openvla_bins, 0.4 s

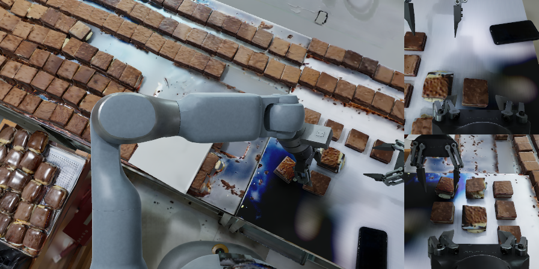R 461 74 984, -53 2 84, 43 -86 29, 80. L 315 110 1002, 46 51 72, -42 84 -33, 72. Camera 1070, 0 -32 -95

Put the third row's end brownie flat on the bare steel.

128 128 128 128 128 128 202 110 113 110 128 128 128 178
